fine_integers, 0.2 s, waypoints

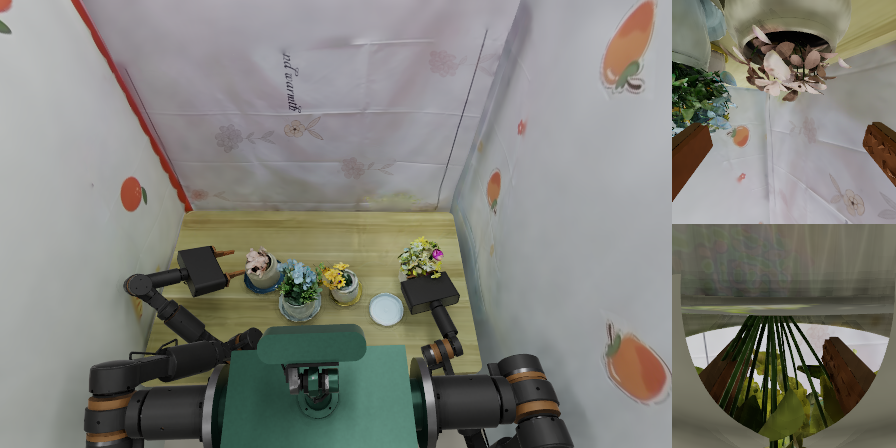R 433 -279 130, 96 21 -20, -21 98 0, 33. L 446 266 169, 45 -78 -43, 87 50 0, 72. Camera -141 -43 1209, 57 0 -83, -3 -100 -2
43348,-27902,12991,-1879,17606,1567,3324,44632,26617,16889,10424,18008,-6634,7200

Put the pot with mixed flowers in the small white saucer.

34311,-18789,12343,-3422,17424,2823,2824,44649,26616,16876,10453,17885,-6619,7200
